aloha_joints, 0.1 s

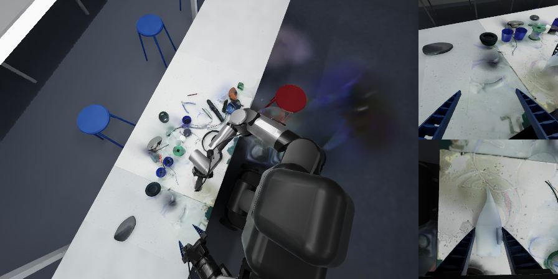R joints -61 -35 72 -94 115 -69 60, 311 -18 61, -5 19 -98, 98 20 -1, 48. L joints 42 13 19 -129 -106 -47 -33, 252 298 137, 79 -25 -56, -30 -95 1, 101. Camera 264 -15 1053, 10 -22 -97, -91 -41 0
[0.739, 0.219, 0.329, -2.256, -1.857, -0.812, -0.571, 1.00, -1.058, -0.616, 1.265, -1.632, 2.010, -1.212, 1.051, 0.47]

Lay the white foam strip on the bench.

[0.739, 0.219, 0.329, -2.256, -1.857, -0.812, -0.571, 1.00, -1.079, -0.571, 1.288, -1.605, 2.013, -1.209, 1.016, 0.44]
